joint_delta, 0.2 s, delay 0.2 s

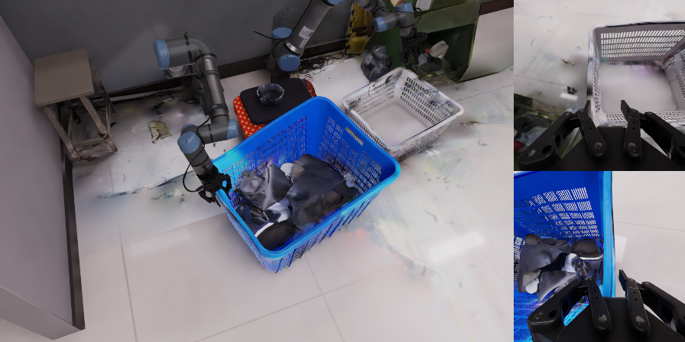R joints -96 -135 -62 -50 106 -16, 854 -382 356, 41 24 -88, 24 -96 -15, 45. L joints -11 -118 -99 -38 61 63, 384 838 307, 52 13 -84, 19 -98 -3, 63. Camera 1612 -508 1650, -54 19 -82, 35 94 -1

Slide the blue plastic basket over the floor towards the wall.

R501499496505500501499 L500500500500500500501
